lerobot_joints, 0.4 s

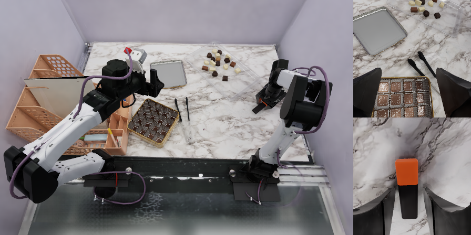R joints -15 105 66 -35 11 34, 342 -410 19, 21 -26 -94, -77 -64 0, 42. L joints -31 58 49 -10 4 -13, 292 115 245, 78 -53 -34, -48 -85 22, 87. Camera -189 15 839, 48 1 -88, 2 -100 0
{"right_j1.pos": -14.6, "right_j2.pos": 105.1, "right_j3.pos": 66.1, "right_j4.pos": -34.6, "right_j5.pos": 11.1, "right_j6.pos": 33.6, "right_grip.pos": 49, "left_j1.pos": -31.4, "left_j2.pos": 58.5, "left_j3.pos": 48.7, "left_j4.pos": -9.9, "left_j5.pos": 3.5, "left_j6.pos": -12.9, "left_grip.pos": 100}

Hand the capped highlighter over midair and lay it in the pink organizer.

{"right_j1.pos": -14.5, "right_j2.pos": 96.8, "right_j3.pos": 65.7, "right_j4.pos": -35.3, "right_j5.pos": 10.6, "right_j6.pos": 33.5, "right_grip.pos": 0, "left_j1.pos": -43.6, "left_j2.pos": 61.8, "left_j3.pos": 54.3, "left_j4.pos": -17.4, "left_j5.pos": -8.6, "left_j6.pos": 0.5, "left_grip.pos": 91}
